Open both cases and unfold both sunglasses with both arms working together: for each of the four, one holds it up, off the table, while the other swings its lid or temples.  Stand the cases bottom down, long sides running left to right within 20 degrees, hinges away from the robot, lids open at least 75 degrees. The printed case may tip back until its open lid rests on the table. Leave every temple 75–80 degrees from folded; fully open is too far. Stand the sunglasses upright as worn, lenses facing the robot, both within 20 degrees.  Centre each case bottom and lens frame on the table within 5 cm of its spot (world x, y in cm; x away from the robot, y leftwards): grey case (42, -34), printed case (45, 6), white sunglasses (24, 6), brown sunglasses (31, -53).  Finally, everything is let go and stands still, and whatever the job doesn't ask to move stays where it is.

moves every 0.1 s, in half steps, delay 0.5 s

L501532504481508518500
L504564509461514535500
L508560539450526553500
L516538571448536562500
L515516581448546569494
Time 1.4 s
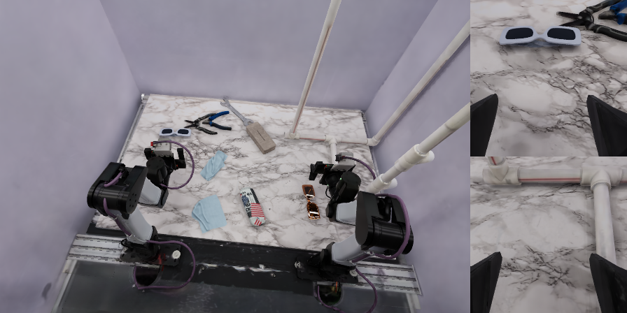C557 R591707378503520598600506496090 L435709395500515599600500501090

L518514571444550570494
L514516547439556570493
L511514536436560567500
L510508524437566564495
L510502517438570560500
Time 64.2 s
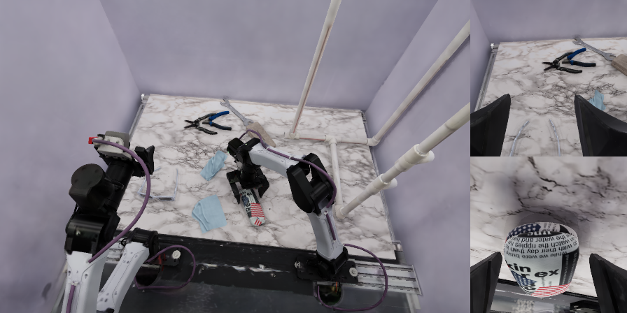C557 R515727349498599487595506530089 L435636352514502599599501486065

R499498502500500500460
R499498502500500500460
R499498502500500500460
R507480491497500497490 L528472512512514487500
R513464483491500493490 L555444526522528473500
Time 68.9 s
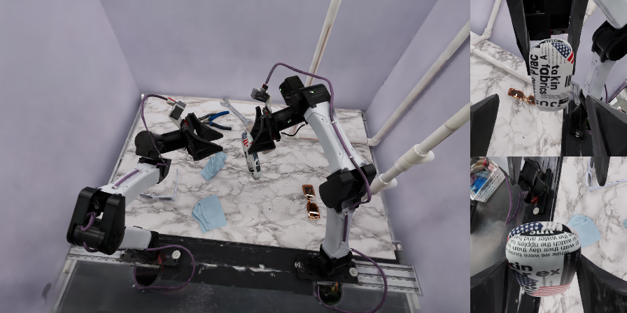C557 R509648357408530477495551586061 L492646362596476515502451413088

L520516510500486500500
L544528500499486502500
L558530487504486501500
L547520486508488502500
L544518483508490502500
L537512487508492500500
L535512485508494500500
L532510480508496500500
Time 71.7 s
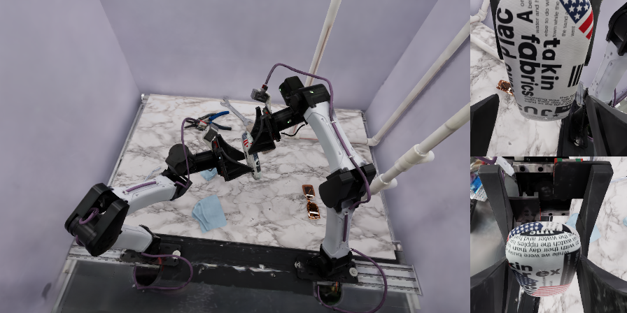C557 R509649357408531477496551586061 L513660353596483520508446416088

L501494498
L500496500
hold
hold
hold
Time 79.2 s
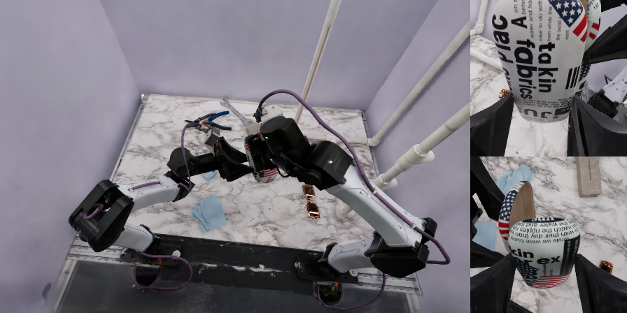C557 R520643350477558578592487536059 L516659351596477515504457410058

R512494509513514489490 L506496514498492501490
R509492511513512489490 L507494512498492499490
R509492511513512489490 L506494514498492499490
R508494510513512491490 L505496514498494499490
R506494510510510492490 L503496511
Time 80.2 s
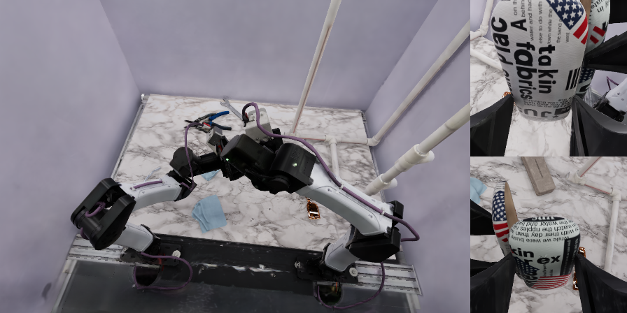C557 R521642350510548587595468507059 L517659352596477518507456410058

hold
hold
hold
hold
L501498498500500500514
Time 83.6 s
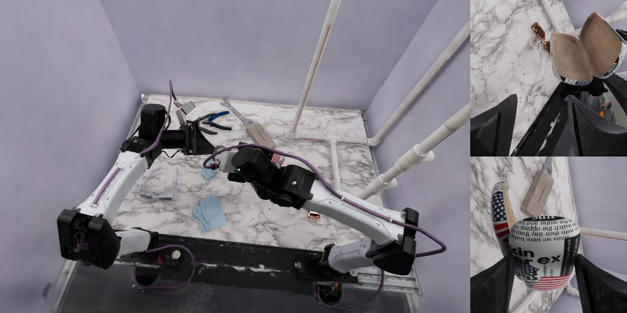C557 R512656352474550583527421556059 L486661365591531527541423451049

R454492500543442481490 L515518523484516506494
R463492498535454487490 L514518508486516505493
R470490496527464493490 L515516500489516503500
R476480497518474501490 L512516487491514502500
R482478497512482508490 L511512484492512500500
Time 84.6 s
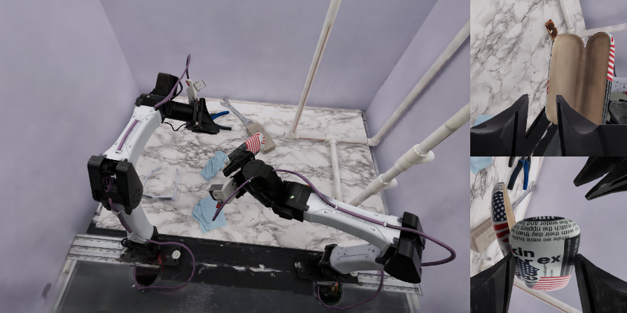C557 R502664353446541573469409528059 L487663384588544515546421460028

R494488498502496509490 L505510489495506496500
R494494498501496504490 L502510492494504498500
L502506494
R500504500 L502506494
R502506501 L501506496
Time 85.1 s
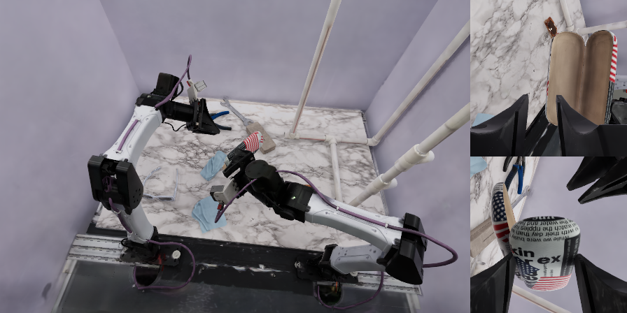C557 R502663352442538572470408525059 L488663383589544514546421459028

R502504501 L501504498
R502504501
R502504501
R502504501
R502504501
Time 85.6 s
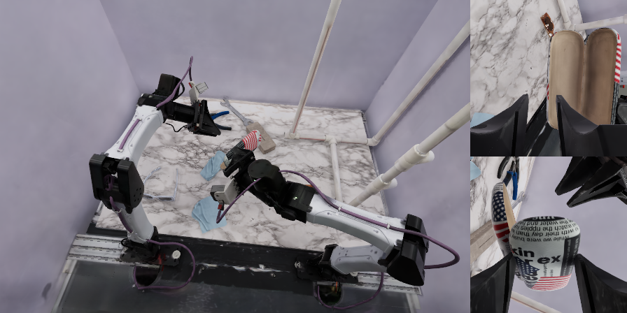C557 R501661352439535571473407523059 L489664382589543511544420460028

R502504501
R502504501
R502504501
R502504501
R502504501
R502504501
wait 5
L516500509507496496500
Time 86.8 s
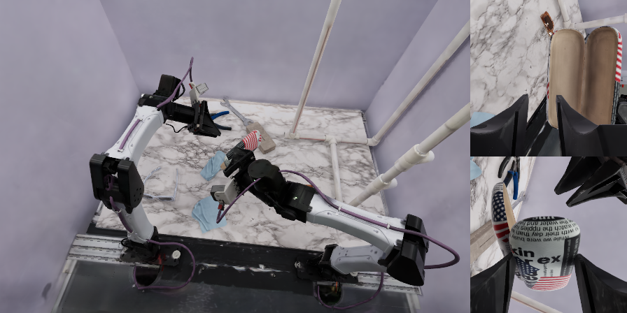C557 R501661352439536571473407524059 L489664382589544511544419460028

L533500517515492492500
L548514499513492491500
L550514483515494492500
L546504475516496494500
L538496481516496494500
L531496492516494494500
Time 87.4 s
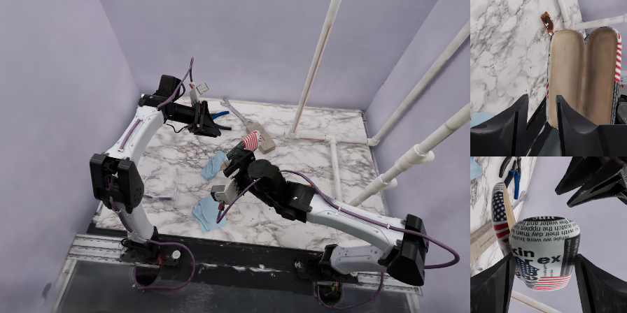C557 R501662352440536571472407524059 L490667382590543510543419461028

L524500496514494495500
L517500498514494495500
L514494502514494495500
L512490503514494495500
L512488501513494497500
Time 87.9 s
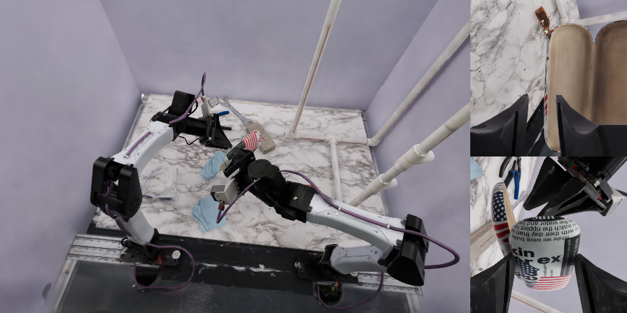C557 R501662352440536571472407524059 L499673375591541508541417461028

L510486503513494497500
L508488502513494497500
L508490502511494497500
L505488505511494497500
L504484509511496497500
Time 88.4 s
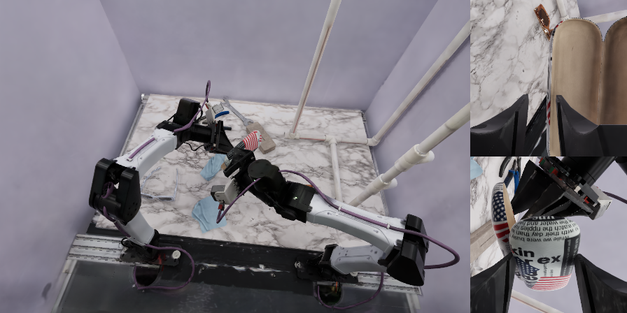C557 R501661352440536571472407524059 L502677372591541508541417462028

L501480511513494497500
L499478510513496497500
L499480510513496497500
L499480510511496497500
L499480510511496499500
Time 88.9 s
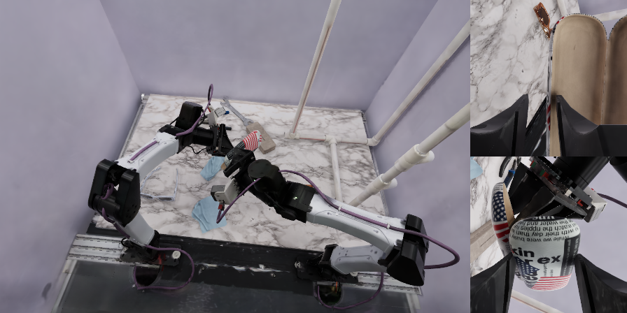C557 R501661352440536571472407524059 L504679371591541508541417462028

L500486506509496498500
L499494504
hold
L500504500
L500506500
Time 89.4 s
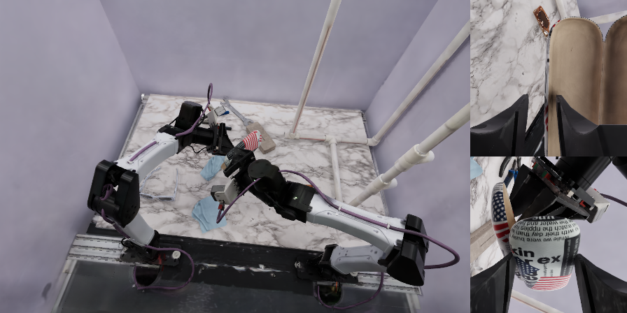C557 R501661352440536571472407524059 L504678371591540510540418460028

L501506498
L500504500
L500504500
hold
hold
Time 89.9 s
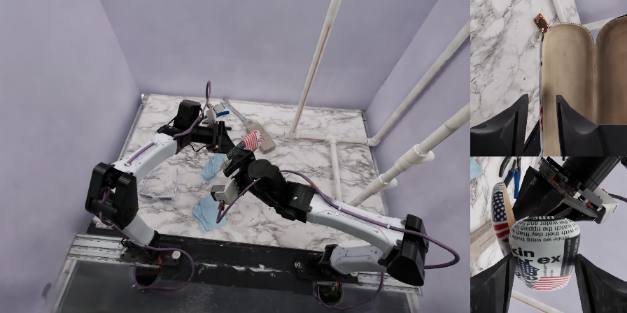C557 R501662352440536571472407524059 L504676372591538513540419457028

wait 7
L500502500498500501472
L500504500498500501472
L500502500498500501482
hold
hold
hold
hold
hold
hold
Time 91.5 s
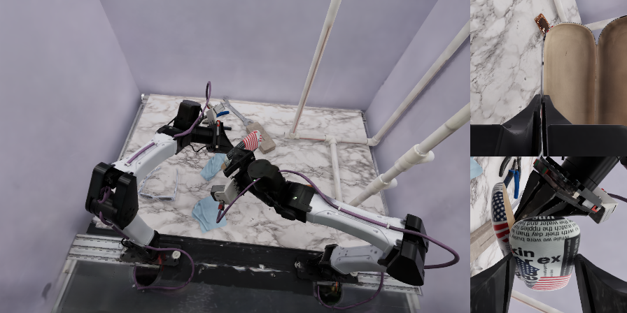C557 R501662352440536571472407524059 L504676372591539513541419458004

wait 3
R500498500500500500514
R500498500500500500512
R500498500501500502511
L501494502
L503492505505500497497
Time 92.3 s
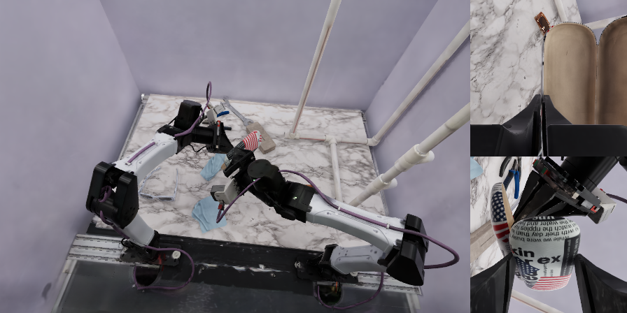C557 R501662352440536571472407524059 L504676372591539513541419458004

L503492505507500498497
L503492505507500498497
R516508488495502496514 L503492505507500498497
R530512475489504495514 L503492505505500497497
R555516467477512500512 L498500508499496502497
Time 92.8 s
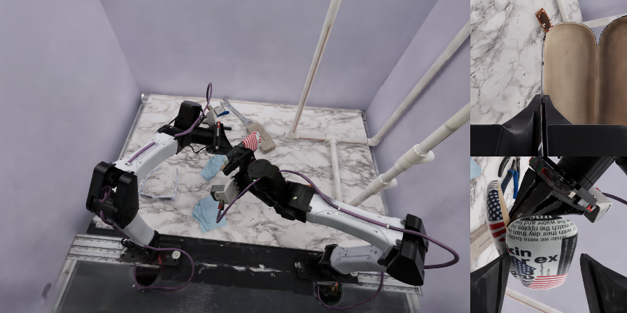C557 R501661352440536571473407523071 L504677371591541512542418461004

R575522462465518507500 L493510509492490506497
R600558490446538514500 L480524521481474518497
R616592515431554518500 L468538535468460526497
R631622536418570521500 L449550550456442538497
R632636534410578525500 L431560562446430545497
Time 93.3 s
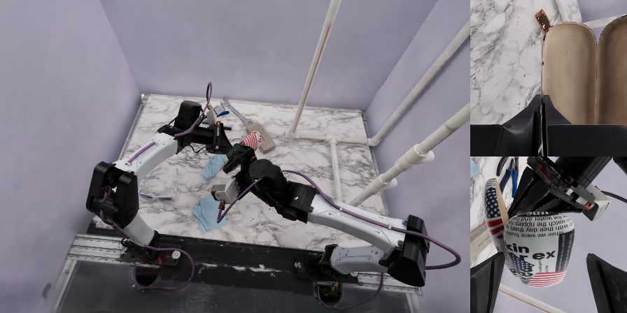C557 R503660351440535572474407524084 L504677372591540512541419459004

R622632517410582533495 L407572566442420553497
R617624505413586538495 L394578562441414556497
R611616489417590544494 L379580550442412561497
R603608481421594545500 L371580539444412561497
R595602472425596546500 L359578530447412564497
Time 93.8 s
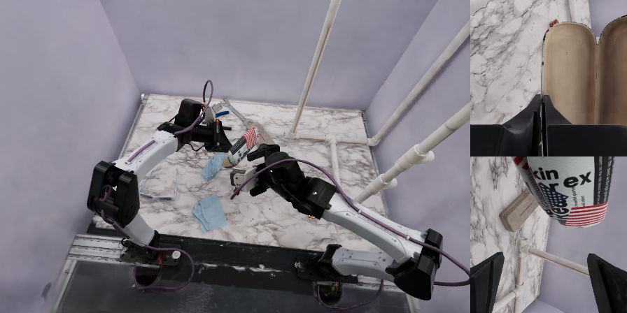C557 R522667356457550576495415553085 L501679377584550522555420474003

R586596466427598546500 L349578523450412567497
R581590460432602545500 L338574516454414570497
R574584456434604544500 L331570510457414573497
R568576456439600541494 L323564503462416579497
R566570458442596538494 L317560495465418582497
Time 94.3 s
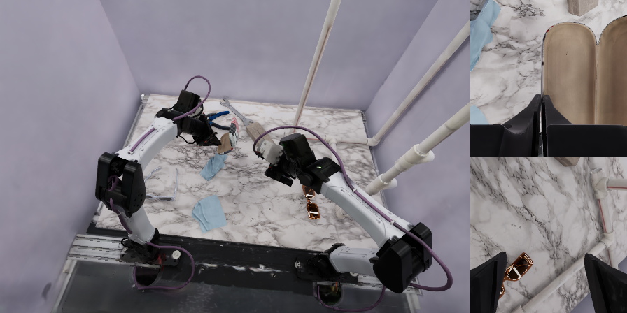C557 R547686363485575564549449571079 L484689390549579537576440526003

R548554461452578530495 L310552489467422589497
R533540463462560525500 L305544486470424593497
R507522467472536517500 L306536490476432595497
R495510472480520513500 L311530494480440594497
R490506475483510510500 L337534490484454583497
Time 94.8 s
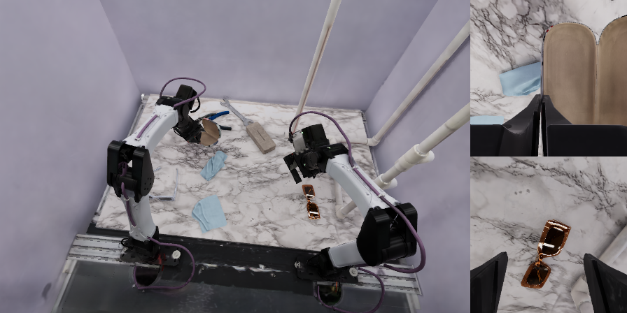C557 R569702363499592538595488530074 L458700398495595530565481573003

R490506476485506508500 L361538491485464570497
R492506475486504506500 L401540477483478553497
R492506475484504506500 L429538470483488539497
R494506478486502505500 L449528465484494529497
R497504482489502503500 L456522463485496525497
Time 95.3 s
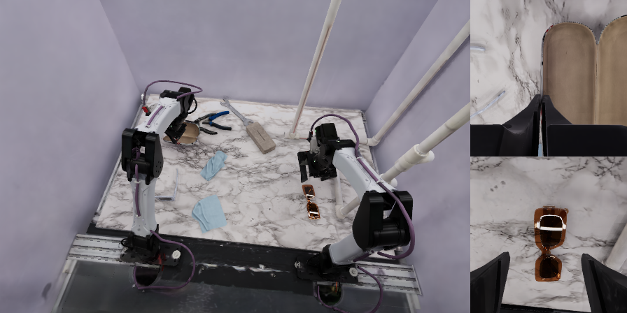C557 R574707362500596529600498506073 L433709404450586513537508593003

R499502487494500500500 L460520464485498523497
R500500492 L462518465484498520497
L464512465485498519497
L465506468485498519497
L466504466485498519497
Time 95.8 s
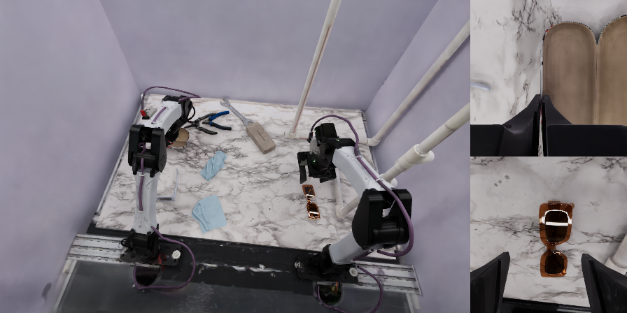C557 R573707360498597525600501504073 L422717405435576504524516596003

L464504463483498518497
L464504463483500518497
L468504466483500518497
L473500472486500515497
L481498480489500509497
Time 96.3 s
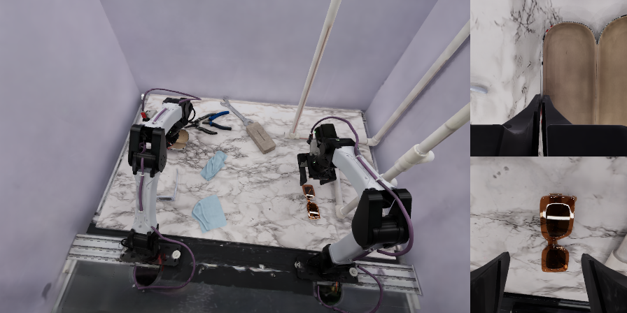C557 R573707358498598522600501504073 L422719405434575504523515596003

L488498484492500506497
L496498491
hold
L506500502
L505500504
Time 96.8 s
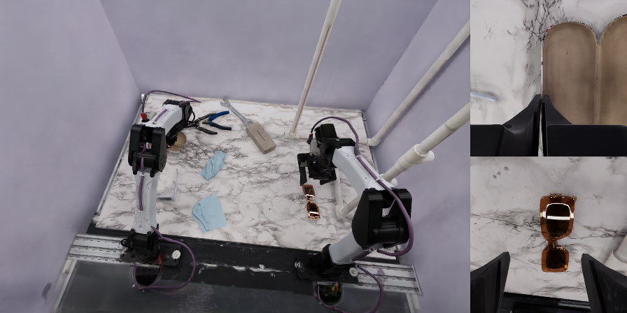C557 R573707358498598522600501504073 L419720402429570501522521595003

L507500504
L507500504
L507500504
L505500504
L505500504
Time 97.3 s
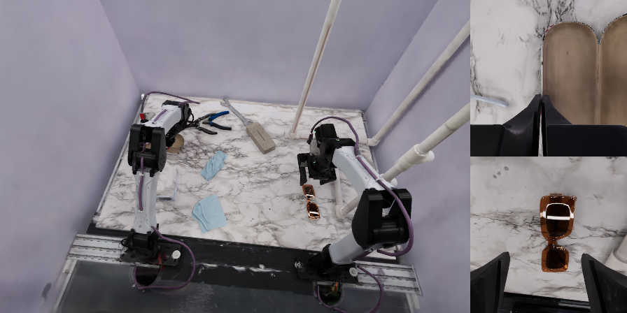C557 R573707358498598522600501504073 L417719400427568498521525595003

L505500504
L505500504
L503500505
L501500504
L501500504
L503500503
L503500503
R504514516506500502500 L503500503502500499514
R508530531514502502500 L501500502502500499505
R513558522508502500500 L501498498501500498509
R519582505500504500500 L500496494496500499500
R520586495494504500500 L501496490
R516590494492502500500 L501484496
R510586494494500500500 L502474501
R507564498 L502474501
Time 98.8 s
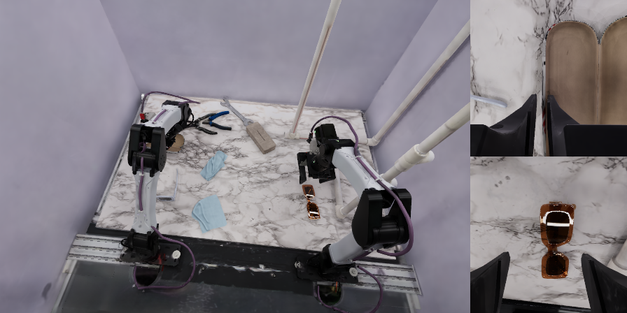C557 R573709361498597526600501504073 L417720400427569498521524595010

R506544500 L504468501
R505530504 L504470495492500500500
R504526501 L502468494492500500500
R504528493492500500500 L502470494492500500500
R503528490492500500500 L501476490492500500500
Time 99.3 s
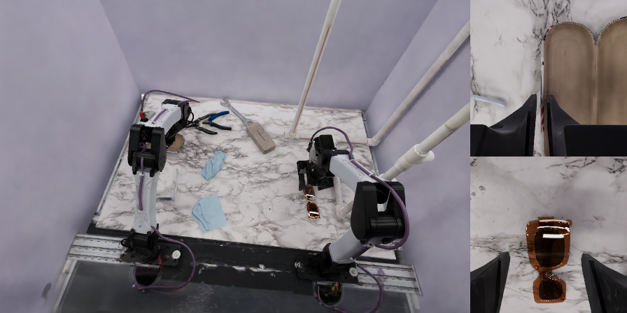C557 R576722359499597524600501501073 L417718401427569499521523595012

R503526488490500499500 L501480490492500500500
R503522490492500500500 L501484490492500500500
R503522488492500500500 L501482490492500500500
R503522488492500500500 L502482492494500498500
R503520490494500500500 L501488490492500500500
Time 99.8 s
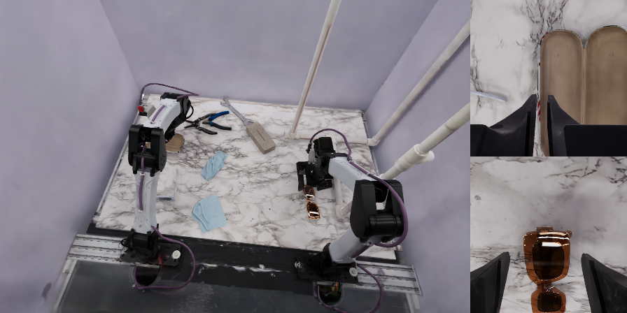C557 R576724360498596526600501502073 L417711404428569501521521595012

R502512492 L501494490492500500500
R503504497 L501498490492500500500
L501500490492500500500
L501502490494500500500
L500500492494500498500
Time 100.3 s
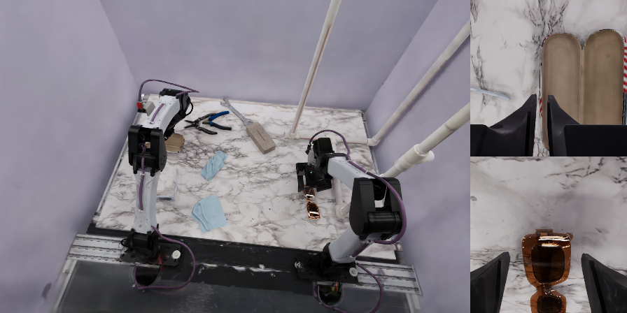C557 R576726360499597524600501502073 L417708404428569501521521596012

L500502492
L500502494
hold
hold
hold
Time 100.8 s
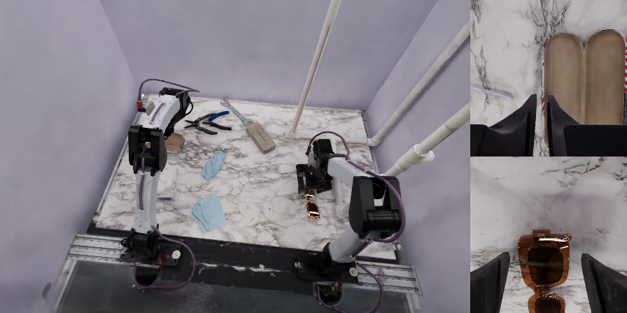C557 R577727359499597523600501501073 L417707404427569500521522595012

hold
hold
R500500500500500500460
R500500500500500500460
R500500500500500500460
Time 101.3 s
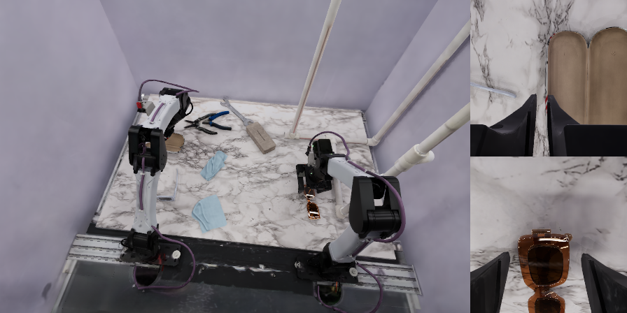C557 R577727359499597523600501502073 L418707403428569498521524595012

R500500500500500500460
R500500500500500500460
R500500500500500500460
R499488487494500500490 L528496504505504491500
R501474475487500501490 L557494505508506479500
R500440492496504501490 L605478504514514464500
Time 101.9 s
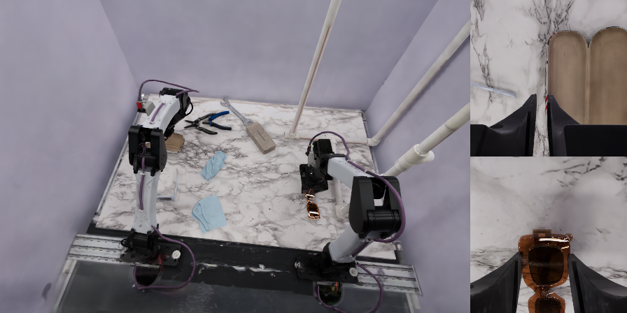C557 R577727359499597523600501502045 L418707403428569498521524595012

R498406516506508502490 L644456504521522454500
R485378562534518505490 L669432497527530447500
R470368593556528509490 L677414489532534443500
R441382596571536520490 L676414478529534440500
R414394601583540529490 L675420475527536439500
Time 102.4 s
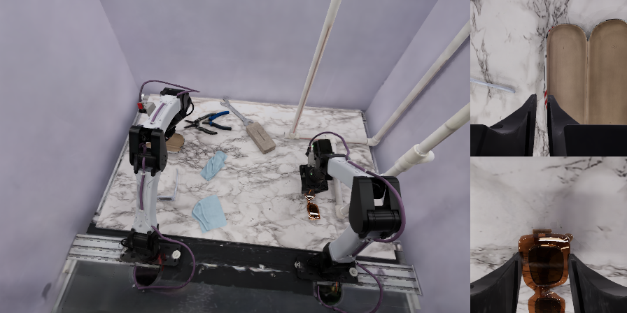C557 R577727357498598520600501502045 L421708402431572499523524595012

R395394602592540542490 L674430471523538440496
R392392597595540553490 L674434465519540439500
R395376596596540566490 L672430456519544439500
R394358593596536574490 L673424450519546439500
R394342577593530584490 L672418439517548438500
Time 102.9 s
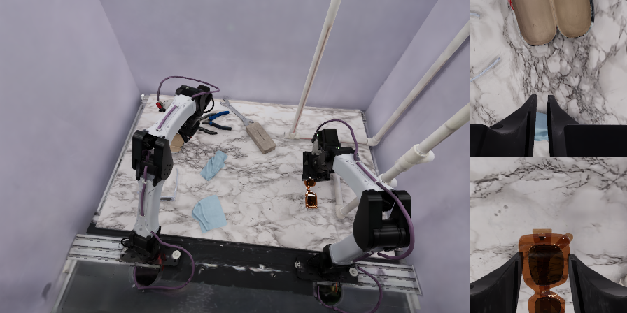C557 R573710367497591541599507492045 L452699400456588520545502589012

R396330561592524589490 L669412435517550436500
R406340532581518591490 L655416426514548440500
R414348510573510589490 L642418421513548444500
R436370499558506574490 L612426433513538454493
R454390494546504560490 L587436449513532462493
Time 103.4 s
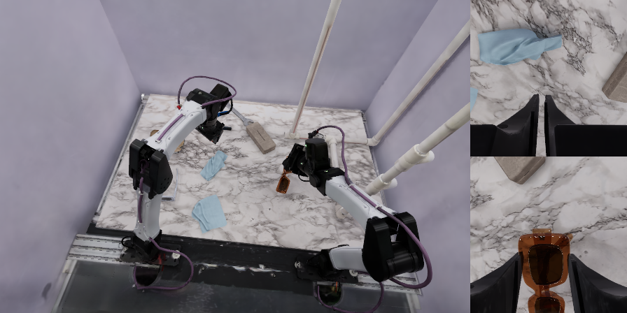C557 R552697378484557581589544487045 L486689390497594533564477573007

R475404501534506543490 L553450473511520474500
R488422505527506530490 L529462491510510480500
R495438505519506520490 L516470502511506484500
R499450504517504515490 L513470506510504486500
R497460503513504512490 L511470505510504486500
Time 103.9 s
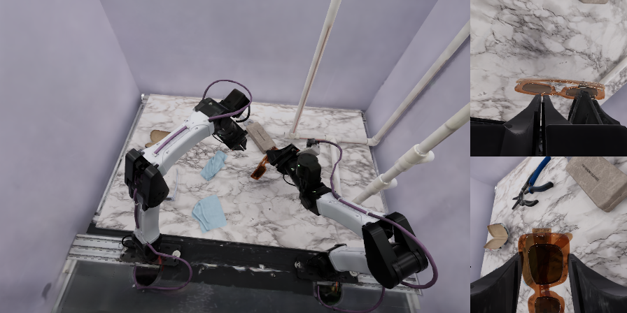C557 R538686378473524593567575500045 L509680376527591532572459556001

R498462501511504511490 L511468505510504486500
R498466501509502511490 L509470505509502488500
R498476501506502508490 L505478504507502491500
R500482500505502504490 L503490503
R500490500 L501502502
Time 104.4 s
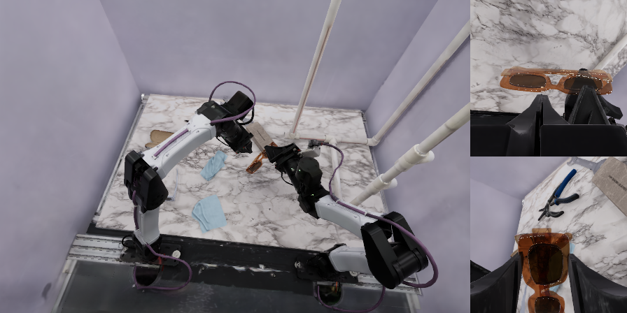C557 R536679378472512595558581506045 L513679373533589531573455551000

R500496500 L499510502
L498508501
L498508501
L498508501
L499506502
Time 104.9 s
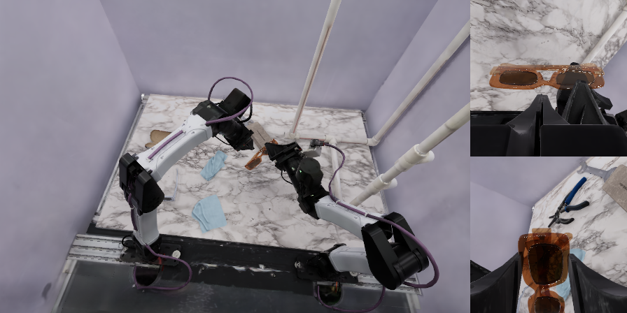C557 R536675378473507596554584509045 L515674374539585535571448548000

L499506502
L499504502
L499504502
L499504502
L499504502
L499504502
L499504502
L499504502
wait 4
L516504502502500499500
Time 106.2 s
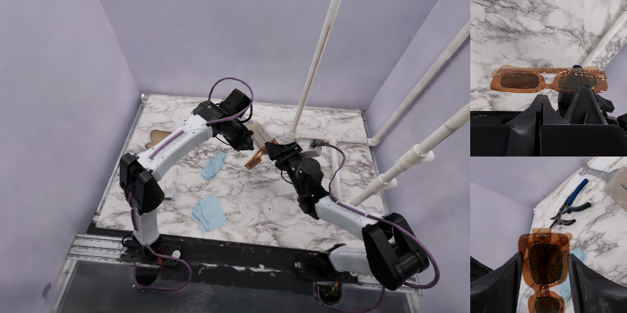C557 R536674378473506596554584509045 L515675374539586534571449548000

L532512505505500495500
L534512505505500495500
L538518504505500495500
L534526503
L532530505
L528534504
L526530505
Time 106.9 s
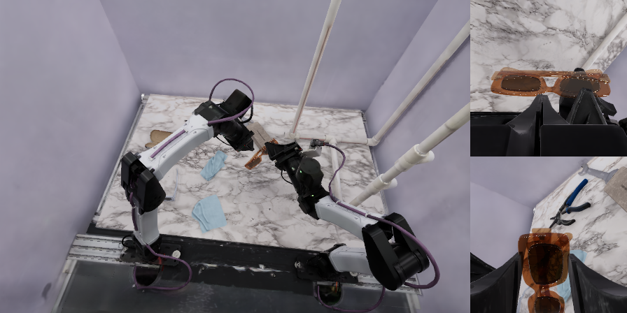C557 R536674378473506596554584510045 L515676374538586534571449548000

L524526503
L520520501
L518522501
L518526503
L516524502
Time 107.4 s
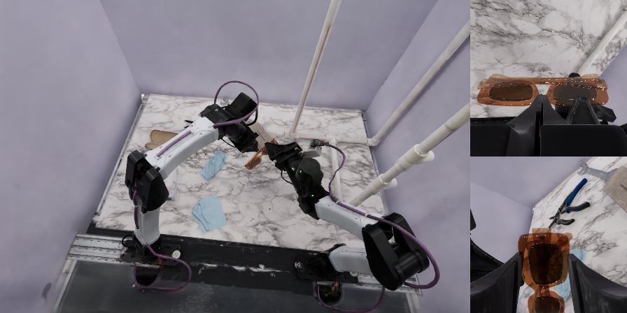C557 R536675378473507596554583509045 L520680375539585535571448547000

L514520502
L513514499
L511510497
L511510497
L511510497
